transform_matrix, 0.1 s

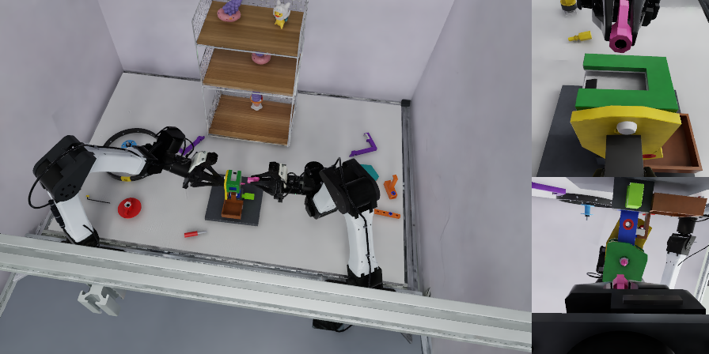R 270 -54 127, -4 100 1, -99 -4 -11, 17. L 263 64 113, 2 -87 -49, -100 -4 4, 20. Camera -390 -180 1202, 53 7 -84, 15 -99 1
right matrix: 0.110 -0.993 -0.039 0.270 0.012 -0.038 0.999 -0.054 -0.994 -0.110 0.007 0.127; gripper: 0.017
left matrix: 0.052 -0.999 0.015 0.263 -0.484 -0.039 -0.874 0.064 0.874 0.038 -0.485 0.113; gripper: 0.020

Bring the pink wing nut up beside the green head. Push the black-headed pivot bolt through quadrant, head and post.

right matrix: 0.107 -0.993 -0.043 0.269 0.012 -0.042 0.999 -0.054 -0.994 -0.107 0.007 0.125; gripper: 0.000
left gripper: 0.000
